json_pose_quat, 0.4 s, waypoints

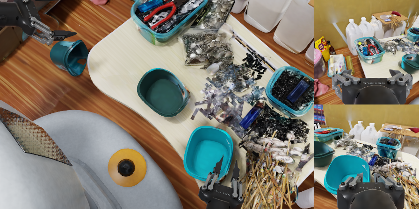R 370 -161 56, 78 43 -46, 51 -86 6, 28. L 306 321 167, 78 -23 -58, -28 -96 0, 102. Camera 126 -188 930, 23 26 -94, 75 -67 0
{"right": {"position": [0.370, -0.161, 0.056], "rotation": [0.111, -0.821, -0.240, -0.506], "gripper": 0.028}, "left": {"position": [0.306, 0.321, 0.167], "rotation": [0.064, 0.880, -0.128, 0.454], "gripper": 0.102}}

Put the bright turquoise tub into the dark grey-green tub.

{"right": {"position": [0.370, -0.160, 0.054], "gripper": 0.000}, "left": {"position": [0.308, 0.321, 0.167], "rotation": [0.063, 0.879, -0.127, 0.454]}}
